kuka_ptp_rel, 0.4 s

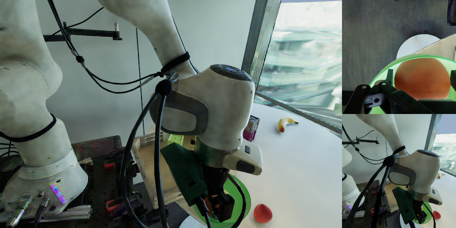R joints -11 7 -21 -149 6 155 -37, 372 -235 56, 0 0 -100, -1 100 0, 82. Camera 184 -454 466, 32 82 -48, 93 -35 2

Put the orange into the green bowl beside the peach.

PTP_REL {A1 0.24, A2 -1.81, A3 -0.53, A4 -0.08, A5 -1.61, A6 -1.54, A7 1.18}
